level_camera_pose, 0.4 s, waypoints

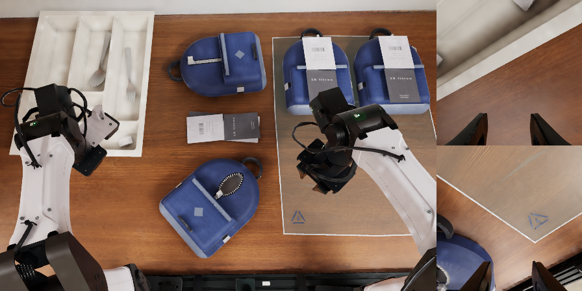R 188 767 181, -16 98 -14, 68 0 -73, 31. L -310 771 238, -16 98 13, 82 21 -54, 32. Camera 896, -2 95 32, 100 2 0
R547692295484598486568500427031 L422693309484598513582521446032

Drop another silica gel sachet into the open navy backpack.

R548692295485598486568500427032 L403694323487598512540516410032
